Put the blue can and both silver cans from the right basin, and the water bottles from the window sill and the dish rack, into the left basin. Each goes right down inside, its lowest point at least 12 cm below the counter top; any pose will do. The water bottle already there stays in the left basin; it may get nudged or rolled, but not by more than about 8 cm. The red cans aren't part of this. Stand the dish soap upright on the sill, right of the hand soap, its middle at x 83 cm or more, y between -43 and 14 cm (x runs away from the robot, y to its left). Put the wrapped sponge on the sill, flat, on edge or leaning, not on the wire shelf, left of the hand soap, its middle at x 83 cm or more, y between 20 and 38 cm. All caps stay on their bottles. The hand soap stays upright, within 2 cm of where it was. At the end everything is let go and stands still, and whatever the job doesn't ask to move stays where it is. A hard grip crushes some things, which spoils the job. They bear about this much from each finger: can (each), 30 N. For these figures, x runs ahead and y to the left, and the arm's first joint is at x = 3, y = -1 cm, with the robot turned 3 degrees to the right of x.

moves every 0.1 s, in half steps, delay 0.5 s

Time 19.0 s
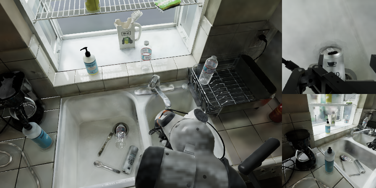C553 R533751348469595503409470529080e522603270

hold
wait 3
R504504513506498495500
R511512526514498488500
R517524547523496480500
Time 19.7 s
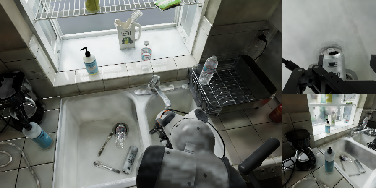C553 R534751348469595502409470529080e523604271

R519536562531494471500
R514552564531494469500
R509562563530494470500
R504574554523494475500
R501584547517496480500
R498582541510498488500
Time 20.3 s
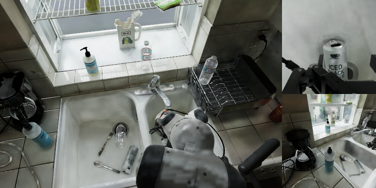C553 R536751352474596509407472526080e523604272

R499578538506500495500
R501564533
R501550529
R500530522
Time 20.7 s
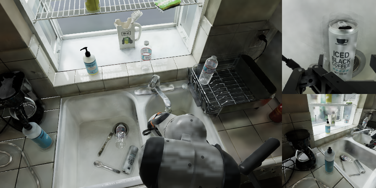C553 R538759361487597522404482520080e524609280

R499514516
R497502513
R496496511
R497496508
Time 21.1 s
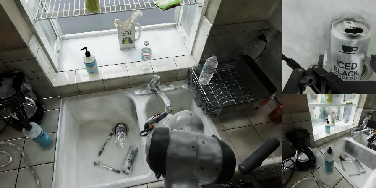C553 R538770365489596524403484518080e528616289

R496496506
R497498504504500498477
R498500501502500499477
R500504496501500497477
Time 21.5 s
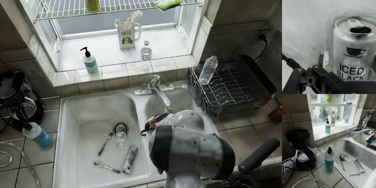C553 R538773366489596524403484519080e530619292

R502504495499500498493
R499504494
R498504492
R498504492
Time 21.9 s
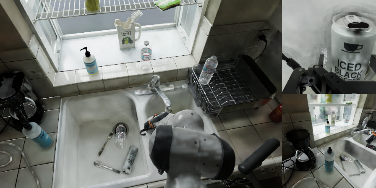C553 R538772368489596526403484519071e530619292

R498504492
R498504492
R498504492
R499504494
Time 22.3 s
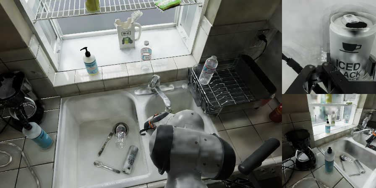C553 R538772368490596527403485518057e530619292

R501484488
R504466485
R506432477
R508398471
R499362462499496503500
R489336454
R477332444497494504500
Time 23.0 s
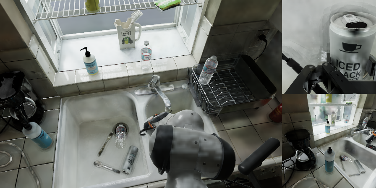C553 R538772368490596527403485518057e530619291

R470338435495494503500
R471364436494494501500
R473386442496494500500
R481422458
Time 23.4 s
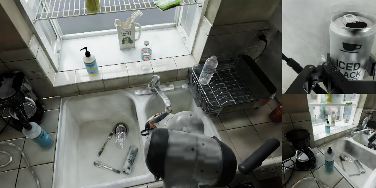C553 R540764364490596526403486518057e526613285

R488452472
R495472485
R498482492
R499482498
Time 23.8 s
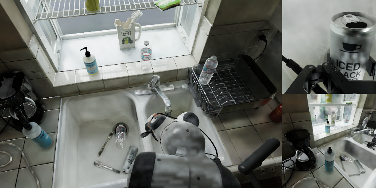C553 R537744358488596524402484514057e518602267

R500480500
R499480503
R499482503
R499486503
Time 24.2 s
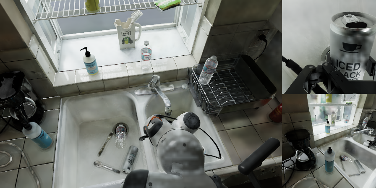C553 R535739354487596524402484512057e515598258

R499492503
hold
hold
R501504502
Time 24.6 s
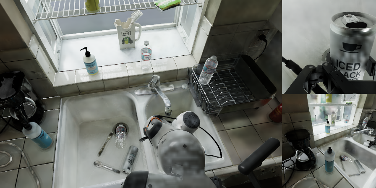C553 R535738353488597523402485513057e515598258

R501506502
R501504502
R501504502
R501504502
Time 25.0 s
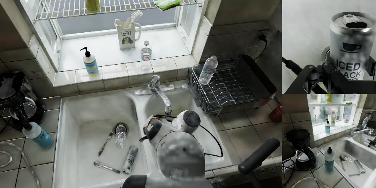C553 R535736353488597523402485513057e514598256

R501504502
R501504502
R501504502
R501504502
R501504502
R501504502
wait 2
R502500504
R502498504
R494474492
R488450479498496501500
R470412457496492502500
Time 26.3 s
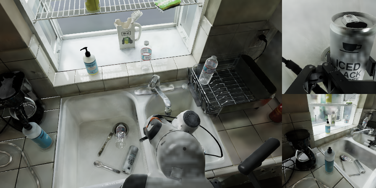C553 R535737353488597522402485513057e514598256

R454378438496490502500
R421362434497488504500
R392360431499486503500
R355394447500484504500
R336428465500484504500
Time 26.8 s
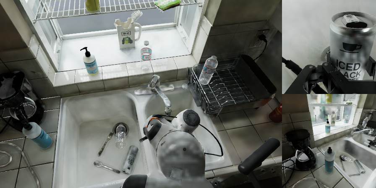C553 R534735353487597521402485512057e513597254

R327468490501486506500
R326496510500488509500
R330518526502490513500
R334526544503492514500
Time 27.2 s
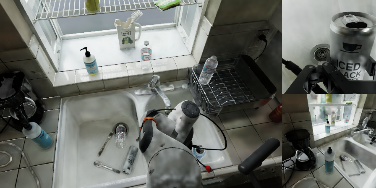C553 R524717348483597518402482506057e507596239

R333538554503492514500
R331548559501494515500
R326560555501494515500
R326568550501494515500
